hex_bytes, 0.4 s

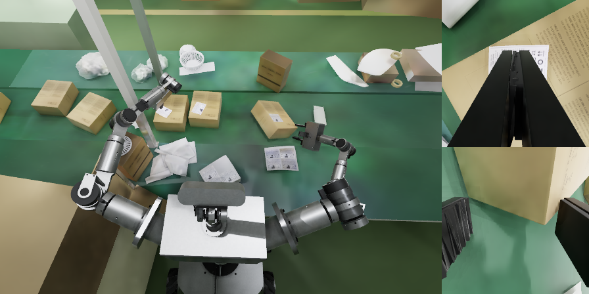R 411 1133 725, -42 64 65, 15 -65 74, 63. L -367 1058 860, -32 93 20, 52 -1 85, 0. Camera 1198, -2 87 49, 100 2 0

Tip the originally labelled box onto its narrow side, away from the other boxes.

7797EA82D8057E0B7826E800800800800800800FFF
